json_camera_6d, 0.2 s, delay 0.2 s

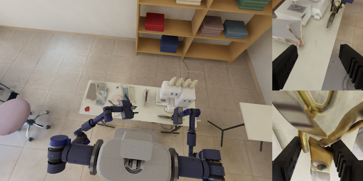R 360 268 1297, -17 36 92, -18 91 -38, 32. L 0 165 1125, 74 12 66, 24 87 -43, 46. Camera 1312, 2 -44 -90
{"right": {"position": [0.360, 0.268, 1.297], "rotation": [0.969, 0.227, 0.092, -0.176, 0.906, -0.385], "gripper": 0.032}, "left": {"position": [0.000, 0.165, 1.125], "rotation": [0.630, -0.477, -0.613, 0.241, 0.870, -0.429], "gripper": 0.046}}

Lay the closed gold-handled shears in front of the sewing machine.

{"right": {"position": [0.365, 0.270, 1.303], "rotation": [0.969, 0.227, 0.097, -0.174, 0.908, -0.380], "gripper": 0.000}, "left": {"position": [0.000, 0.165, 1.125], "rotation": [0.630, -0.476, -0.614, 0.240, 0.871, -0.428], "gripper": 0.046}}
